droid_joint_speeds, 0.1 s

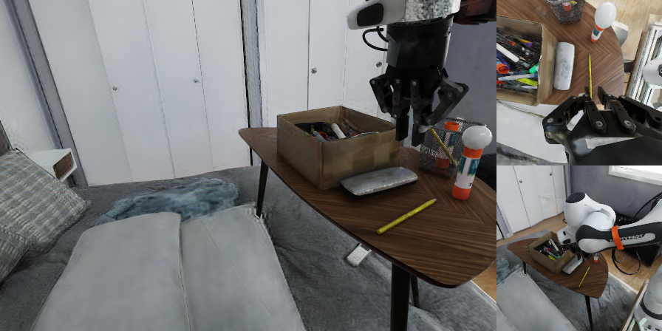R joints -9 -34 27 -142 3 113 -86, 378 106 154, 5 -19 -98, -98 -19 -1, 24. Camera 35 478 319, 87 -26 -42, -31 -95 -5

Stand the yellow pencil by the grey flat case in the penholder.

[-0.11, 0.36, 0.85, -0.05, -0.43, 0.16, 0.83, 0.73]
